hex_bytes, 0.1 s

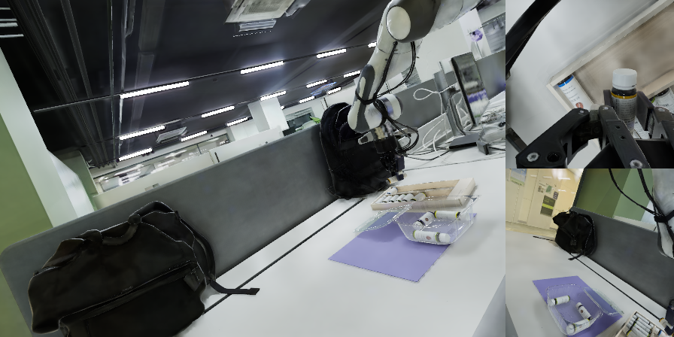R 500 297 985, -1 100 -2, -1 -2 -100, 23. Camera 377, -2 5 100, 93 38 0

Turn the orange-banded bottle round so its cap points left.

8008008008007FEA7DFFF
